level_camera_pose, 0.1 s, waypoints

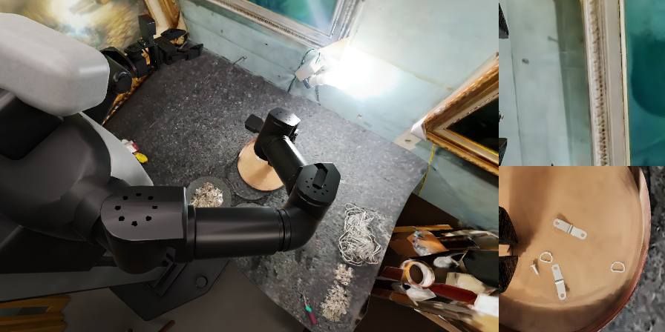R 100 936 390, 0 100 1, 57 -1 82, 10. L -199 708 796, 67 23 71, 73 0 -69, 92. Camera 951, 0 93 37, 100 0 0
R525734347500600501557499582010 L450677449567523571573500431092

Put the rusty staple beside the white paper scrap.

R525734347501600501557499582002
